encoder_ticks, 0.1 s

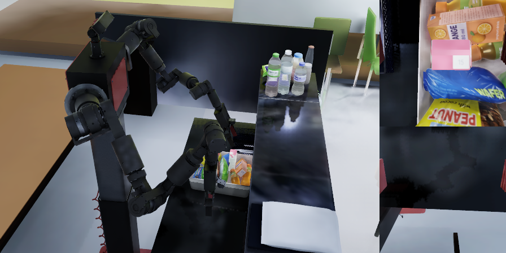R joints -70 61 126 -110 44 141 16, 449 -440 380, 1 1 -100, -4 -100 -1, 86. L joints 55 87 -60 -86 -9 86 -52, 544 238 197, 43 -4 -90, -11 -99 -1, 86. Camera 488 -1562 1513, -8 82 -56, 99 10 0
1254,2740,3481,798,2545,3654,2233,86,2678,3043,1361,1067,1943,3021,1459,86

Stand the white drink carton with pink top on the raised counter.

1254,2740,3481,798,2545,3654,2233,86,2681,3045,1363,1072,1946,3014,1456,83
